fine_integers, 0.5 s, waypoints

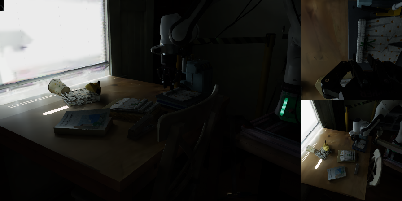R 497 261 90, 0 -1 -100, -98 -19 0, 38. Camera -438 1104 449, 75 -58 -33, -62 -79 0
49658,26060,9002,24206,-19901,104,3815

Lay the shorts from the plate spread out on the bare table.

49890,26084,6788,23951,-20260,55,3824
